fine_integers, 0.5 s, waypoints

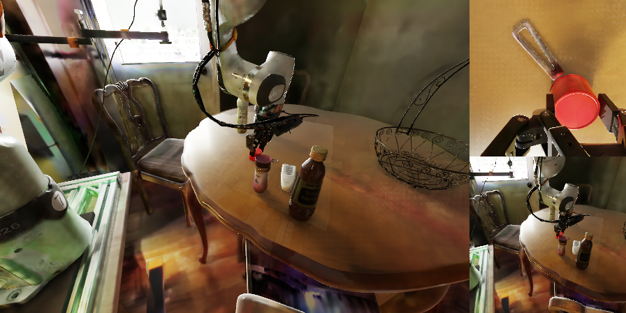R 564 220 38, -7 14 -99, -93 -37 1, 49. Camera 257 -315 414, 31 78 -55, 93 -36 1
56392,22011,3778,-25268,17206,2116,4945

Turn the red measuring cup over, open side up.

56574,21941,3574,-25302,17234,1825,946
